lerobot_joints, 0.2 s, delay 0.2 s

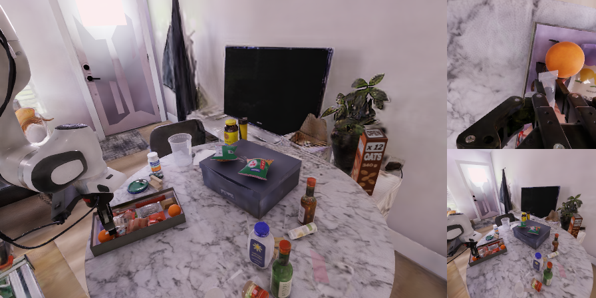R joints 42 16 -4 -163 20 178 35, 276 180 64, -3 -1 -100, 29 96 -2, 18. Camera 150 -427 588, 66 59 -47, 64 -76 -6
{"j1.pos": 41.7, "j2.pos": 15.8, "j3.pos": -3.7, "j4.pos": -163.2, "j5.pos": 19.7, "j6.pos": 178.0, "j7.pos": 34.7, "grip.pos": 20}

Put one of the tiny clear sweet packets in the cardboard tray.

{"j1.pos": 38.7, "j2.pos": 19.9, "j3.pos": -0.8, "j4.pos": -160.7, "j5.pos": 20.3, "j6.pos": 181.6, "j7.pos": 33.7, "grip.pos": 0}
